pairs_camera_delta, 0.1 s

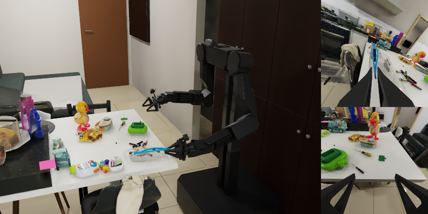R -101 4 2141, -87 46 -16, -34 -33 88, 99. L 31 225 1567, -97 7 -23, -22 -67 71, 12. Camera 820, 0 -94 -34

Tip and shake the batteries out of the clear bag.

L: position x=-1 y=+3 z=+3 rotation rx=+0.6 ry=+0.1 rz=-0.7 grip=-12
